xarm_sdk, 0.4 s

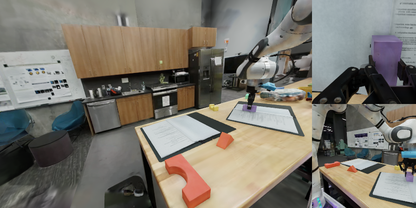R 396 -462 46, 3 -2 -100, -23 97 -3, 31. Camera 152 499 369, 81 -51 -30, -56 -82 -10
arm.set_servo_cartesian([396.2, -461.6, 46.2, -178.4, 1.3, -166.8])
arm.set_gripper_position(317)

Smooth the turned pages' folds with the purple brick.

arm.set_servo_cartesian([469.6, -444.9, 39.2, -180.0, -0.1, -168.5])
arm.set_gripper_position(2)
